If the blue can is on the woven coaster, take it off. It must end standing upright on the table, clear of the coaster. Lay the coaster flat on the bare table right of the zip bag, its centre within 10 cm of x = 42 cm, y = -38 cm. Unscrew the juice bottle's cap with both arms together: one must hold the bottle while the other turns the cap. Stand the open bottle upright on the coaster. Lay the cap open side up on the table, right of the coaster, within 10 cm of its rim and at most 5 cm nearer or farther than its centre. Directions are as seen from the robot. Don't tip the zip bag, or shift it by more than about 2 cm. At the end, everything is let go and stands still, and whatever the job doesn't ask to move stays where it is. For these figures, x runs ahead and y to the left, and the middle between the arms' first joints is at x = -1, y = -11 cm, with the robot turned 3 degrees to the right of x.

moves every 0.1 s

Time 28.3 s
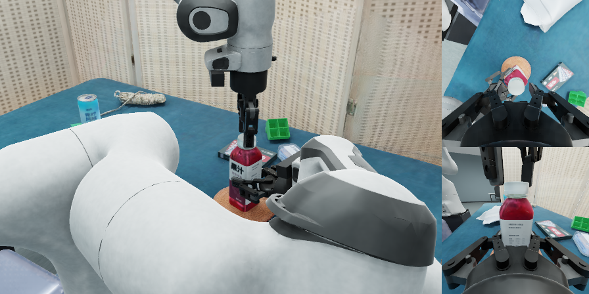C530 R511631443431521569571501571055e518565299 L512607441500600500492500600062e399504439

R499502500 L500504500
R500502498
R499503498
R499503499
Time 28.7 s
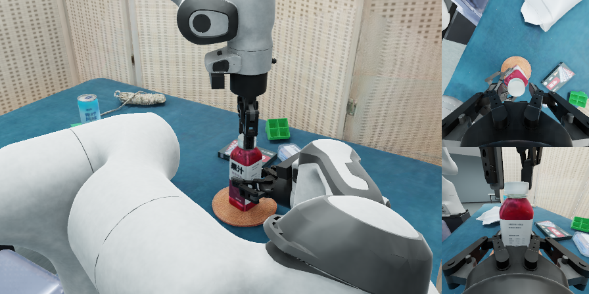C530 R511631443431520570571500570055e517568298 L512608441500600500492500600062e400504439

R499502499
R499502499
R499502499
R500502499
R500502500
R500502500
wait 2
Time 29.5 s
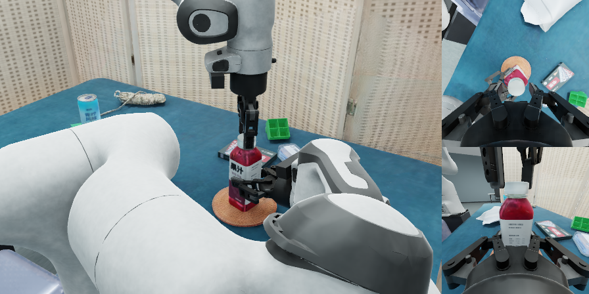C530 R511631443431521569571500570055e517568298 L512608441500600500492500600062e399504439

L500500500500500500460
L500499500500500500460
L500499500500500500460
L500499500500500500460
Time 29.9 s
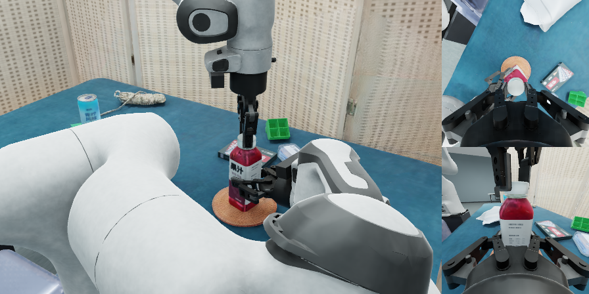C530 R511631443431521569571500570055e517568298 L512608441500600501492499600039e399504439

L500499500500500500460
L500499499499500500461
L500499499499500500461
L500499499500500500461
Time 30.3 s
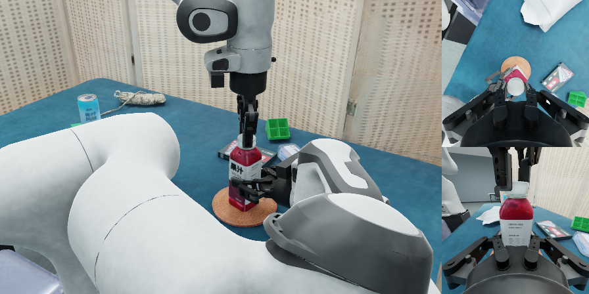C530 R511631443431521569571500570055e517568298 L512608442500600500491500600038e399504439

L500499499500496500490
L500499499500491500490
L500499500500478500490
L500499500500469500490
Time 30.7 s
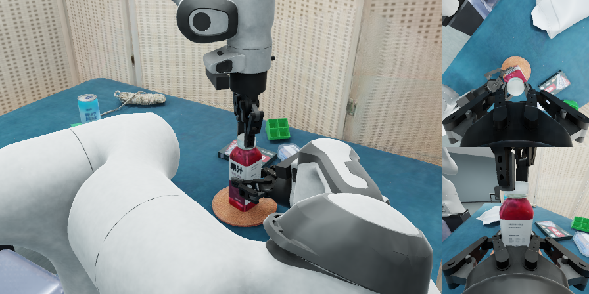C530 R511631443431521569571500570055e517568298 L512608441500600500468500595038e399504439

L501499500500464500490
L501500500500461500490
L500500501500460500490
L500500501501461500490
